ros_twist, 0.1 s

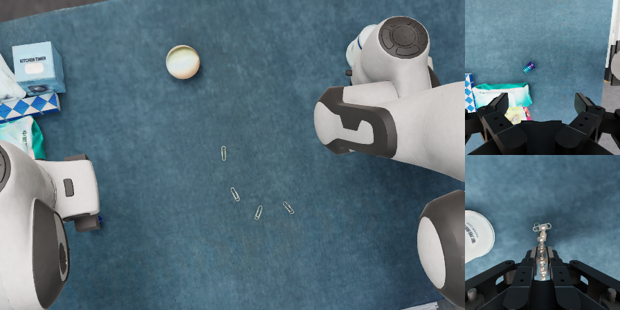R 465 -284 45, 2 0 -100, -96 28 -2, 11. L 332 247 301, -1 2 -100, -100 3 1, 85. Camera 156 35 1248, 22 -5 -97, -23 -97 0

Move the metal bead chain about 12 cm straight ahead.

right_twist: {linear: {x: 0.000, y: 0.004, z: -0.027}, angular: {x: 0.00, y: 0.00, z: 0.00}}
right_gripper: {position: 0.000}
left_twist: {linear: {x: 0.000, y: 0.000, z: 0.000}, angular: {x: 0.00, y: 0.00, z: 0.00}}
left_gripper: {position: 0.085}
